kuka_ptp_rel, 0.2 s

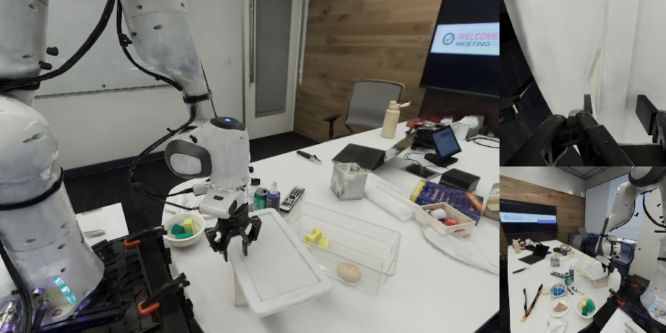R joints 21 20 -21 -157 45 173 54, 359 -79 162, 1 -2 -100, 99 -16 1, 48. Camera 138 -520 655, 46 77 -45, 86 -51 0

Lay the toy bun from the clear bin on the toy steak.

PTP_REL {A1 7.91, A2 -3.99, A3 -11.12, A4 -0.04, A5 -13.12, A6 -4.28, A7 4.73}
GRIP(48.5)
